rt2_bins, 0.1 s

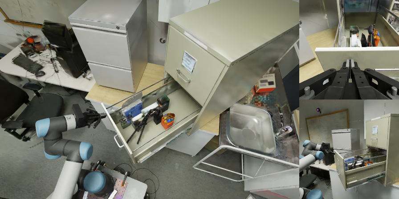R 307 37 405, 70 -51 -50, -59 -81 0, 1. Camera 20 -354 1150, 53 20 -82, 35 -94 0

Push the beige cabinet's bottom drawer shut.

0 130 127 128 128 128 128 255
